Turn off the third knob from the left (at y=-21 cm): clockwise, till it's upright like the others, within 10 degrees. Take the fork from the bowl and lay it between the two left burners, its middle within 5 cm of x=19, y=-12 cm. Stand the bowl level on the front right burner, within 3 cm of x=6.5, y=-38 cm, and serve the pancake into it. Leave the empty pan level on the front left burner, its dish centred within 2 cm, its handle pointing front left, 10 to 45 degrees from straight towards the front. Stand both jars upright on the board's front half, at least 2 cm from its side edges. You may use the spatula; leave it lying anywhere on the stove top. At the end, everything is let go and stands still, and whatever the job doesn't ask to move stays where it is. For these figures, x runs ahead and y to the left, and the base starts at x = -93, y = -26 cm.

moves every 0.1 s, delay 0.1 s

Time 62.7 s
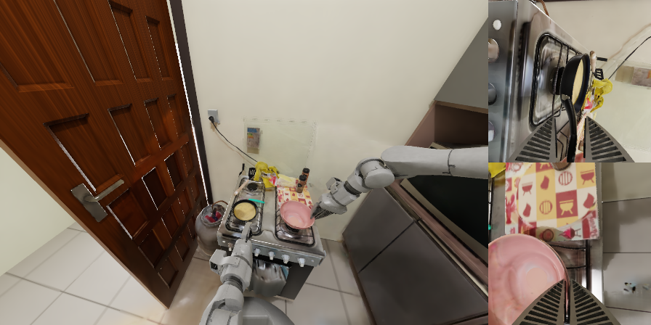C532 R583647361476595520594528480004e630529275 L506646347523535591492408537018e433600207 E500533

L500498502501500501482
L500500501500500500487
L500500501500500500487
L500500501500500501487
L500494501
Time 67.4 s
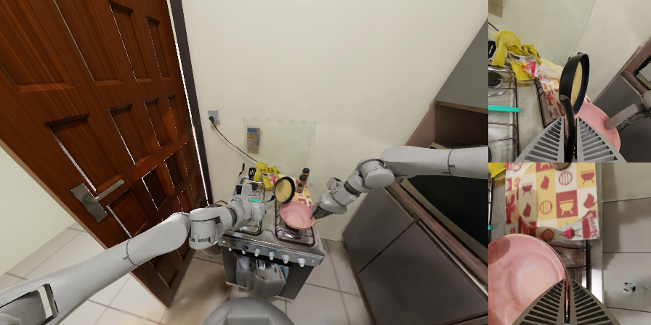C532 R583647361476595520594528480004e630529275 L530619360564545563577459451013e397579270 E500533

L506503492508500505490
L504501494507500504490
L504502495510500505490
L505504492509500505490
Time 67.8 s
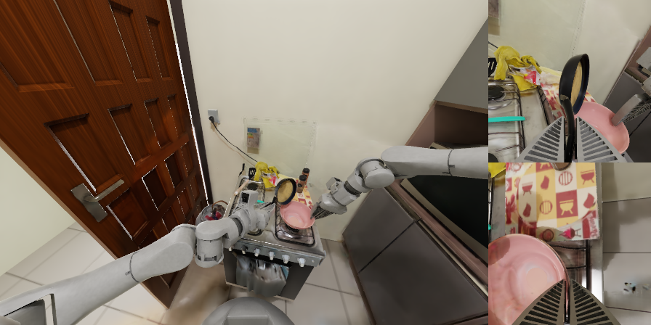C532 R583647361476595520594528480004e630529275 L532621357560540569580476445013e400583268 E500533

L504502493509499505490
L504501494509499505490
L504500495507500504490
L503500496507500504490
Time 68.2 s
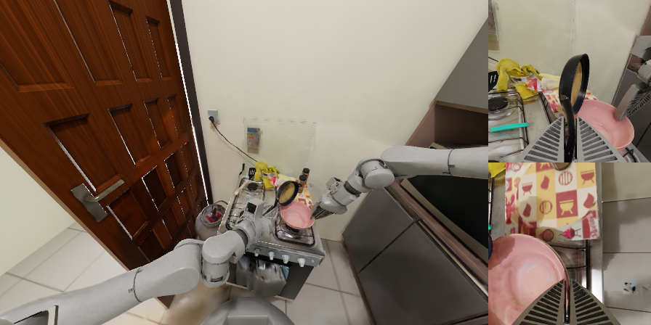C532 R583647361476595520594528480004e630529275 L533622355557537574581487443013e402586267 E500533

L502501497507499504490
L502502496506499503490
L502501497505499503490
L501501497505499503490
